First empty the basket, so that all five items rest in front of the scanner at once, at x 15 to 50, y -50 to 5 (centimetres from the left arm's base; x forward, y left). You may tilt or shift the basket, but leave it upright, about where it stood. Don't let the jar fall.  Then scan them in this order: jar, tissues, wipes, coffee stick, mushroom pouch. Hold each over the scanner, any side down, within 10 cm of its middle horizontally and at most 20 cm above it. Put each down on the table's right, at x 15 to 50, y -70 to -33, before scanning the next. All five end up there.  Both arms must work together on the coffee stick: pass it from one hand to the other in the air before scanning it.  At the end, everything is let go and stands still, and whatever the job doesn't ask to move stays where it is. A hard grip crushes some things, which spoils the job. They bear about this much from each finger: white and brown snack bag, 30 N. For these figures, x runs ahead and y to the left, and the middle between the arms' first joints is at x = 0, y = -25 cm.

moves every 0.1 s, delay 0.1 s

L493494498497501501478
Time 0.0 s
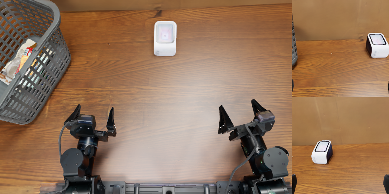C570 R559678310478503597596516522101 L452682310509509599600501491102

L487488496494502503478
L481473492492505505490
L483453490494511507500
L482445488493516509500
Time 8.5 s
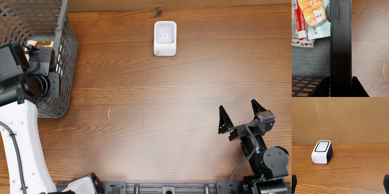C570 R559678310478503597596516522101 L421667326488586549599515497023

L493501498501489498490
L493501497501490498490
L494501496500492498490
L496502496500494498490
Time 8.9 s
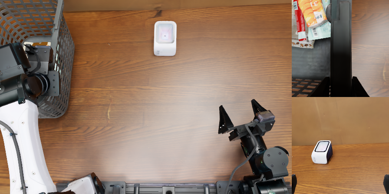C570 R559678310478503597596516522101 L420667326486586550599515502023

L497501496499496499490
L498502496499497499490
L498501496
L499501496
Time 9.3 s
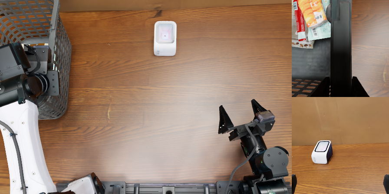C570 R559678310478503597596516522101 L420667326485586549599514505023

L499501497
L499501497
L499501497
L499501497
L499501497499499499540
L499501497499499499540
L501500499500501500540
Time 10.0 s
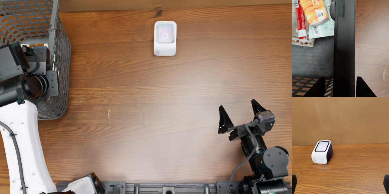C570 R559678310478503597596516522101 L418667325483586548599513510047

L508499504501507500516
L509499505501508500509
L508499505501507501500
L506499504501506501500
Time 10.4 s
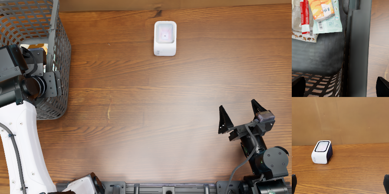C570 R559678310478503597596516522101 L417668324482587547598513513076

L505499503501505500500
L505499503501504500500
L504489501
L503478498
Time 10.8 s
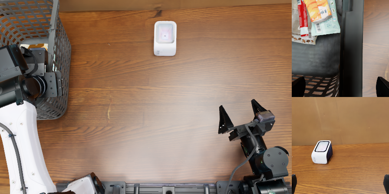C570 R559678310478503597596516522101 L418667325483586547599514509076

L501461497
L497444502504499500500
L484455514503496498500
L471475524502493496500
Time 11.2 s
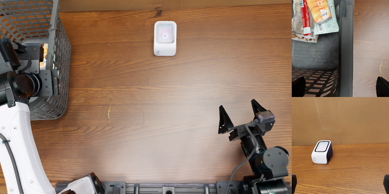C570 R559678310478503597596516522101 L419655322485586548599513508076

L463491528499491494500
L462500528498489493500
L463502531500489493500
L464505531500488492500
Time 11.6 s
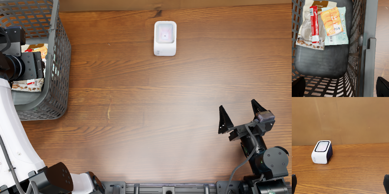C570 R559678310478503597596516522101 L410652331485587546599509514076

L473505522499490493500
L478512523498489492500
L481518526498488492500
L479524531497487491500
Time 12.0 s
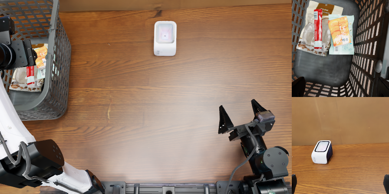C570 R559678310478503597596516522101 L403654339487589544598504521076

L483522522497489492500
L487521520497489493500
L489517518498490494500
L490517519498490494500
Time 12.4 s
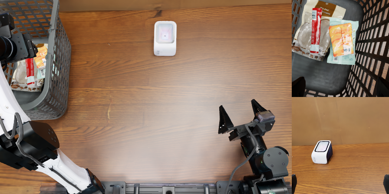C570 R559678310478503597596516522101 L399661347490591540596498528076

L491519516497491494500
L492515512498492495500
L494512510499493496500
L494510510499494496500
